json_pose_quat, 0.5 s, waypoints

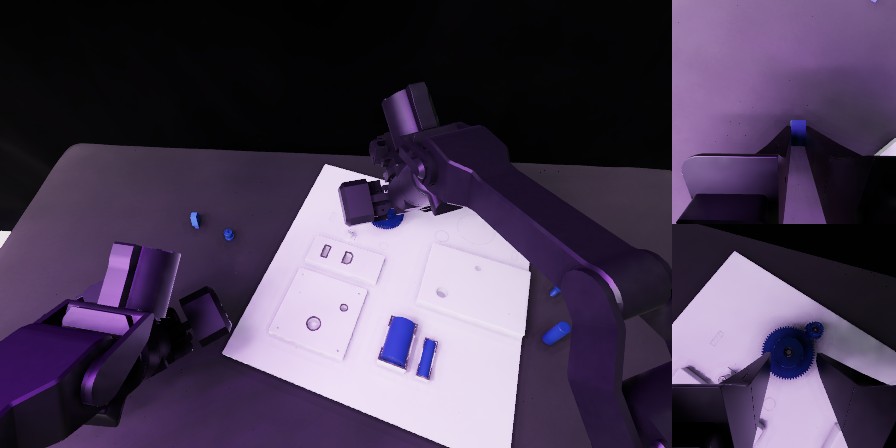R 545 -41 52, 47 14 -87, 28 -96 0, 42. L 303 270 40, 38 27 -89, 58 -82 0, 10. Camera 153 27 540, 58 4 -82, 6 -100 0
{"right": {"position": [0.545, -0.041, 0.052], "rotation": [0.035, -0.958, -0.138, -0.248], "gripper": 0.042}, "left": {"position": [0.303, 0.270, 0.040], "rotation": [0.072, -0.925, -0.295, -0.227], "gripper": 0.010}}

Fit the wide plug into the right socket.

{"right": {"position": [0.455, -0.190, 0.084], "rotation": [0.013, -0.969, -0.048, -0.243], "gripper": 0.043}, "left": {"position": [0.303, 0.270, 0.041], "rotation": [0.071, -0.925, -0.295, -0.228], "gripper": 0.006}}
